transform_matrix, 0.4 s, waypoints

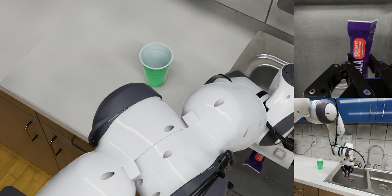R 627 -230 14, 1 0 -100, 0 100 0, 34. Camera 18 -259 1127, 44 28 -85, 54 -84 0
matrix: -1.000 -0.004 0.006 0.627 -0.004 1.000 0.005 -0.230 -0.006 0.005 -1.000 0.014; gripper: 0.034

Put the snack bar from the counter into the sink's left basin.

matrix: -1.000 -0.030 -0.003 0.637 -0.030 1.000 0.000 -0.253 0.003 0.000 -1.000 -0.058; gripper: 0.000
